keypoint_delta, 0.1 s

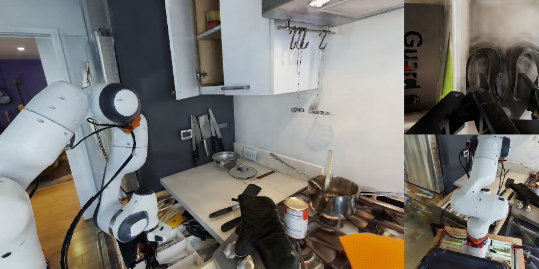R -262 694 622, -7 100 -5, -54 1 84, 35. Camera 566, -2 24 97, 100 9 0

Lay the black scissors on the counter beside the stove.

R500510502498500506505499500
